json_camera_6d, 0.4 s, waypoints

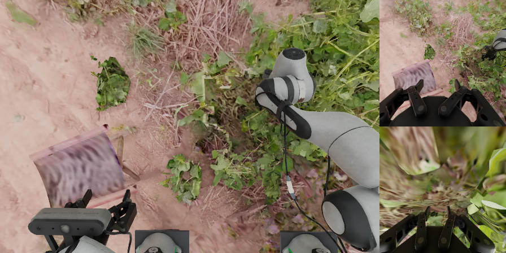R 356 -74 1000, 7 45 89, 96 22 -19, 52. L -193 158 524, 1 -44 90, 100 1 -1, 89. Camera 1055, -3 -3 -100
{"right": {"position": [0.356, -0.074, 1.000], "rotation": [0.286, -0.863, 0.415, 0.955, 0.225, -0.191], "gripper": 0.052}, "left": {"position": [-0.193, 0.158, 0.524], "rotation": [0.001, -0.896, -0.445, 1.000, 0.007, -0.013], "gripper": 0.089}}

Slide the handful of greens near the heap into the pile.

{"right": {"position": [0.382, -0.042, 1.001], "rotation": [0.357, -0.804, 0.476, 0.924, 0.228, -0.308], "gripper": 0.052}, "left": {"position": [-0.193, 0.158, 0.524], "rotation": [0.001, -0.896, -0.445, 1.000, 0.007, -0.013], "gripper": 0.089}}
